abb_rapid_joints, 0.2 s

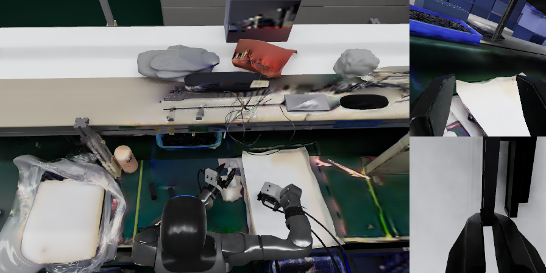R joints 8 -93 -1 -2 24 26 64, 182 -349 77, 5 7 -100, 84 -54 0, 8. L joints -44 2 -54 7 -44 -3 33, 316 -155 152, 79 -62 5, -58 -71 39, 49. Camera -96 -29 1101, 51 -3 -86, -4 -100 1
T_ROB_R: MoveAbsJ [8.0,-93.1,-1.3,-1.9,24.1,26.4,63.6], vmax, fine, tool0;
T_ROB_R: g_MoveTo 7.5;
T_ROB_L: MoveAbsJ [-43.7,2.1,-54.2,6.5,-43.6,-3.2,32.7], vmax, fine, tool0;
T_ROB_L: g_MoveTo 49.0;

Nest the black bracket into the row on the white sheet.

T_ROB_R: MoveAbsJ [4.8,-93.6,3.7,-1.8,21.0,27.8,63.7], vmax, fine, tool0;
T_ROB_R: g_MoveTo 0.0;
T_ROB_L: g_MoveTo 49.9;
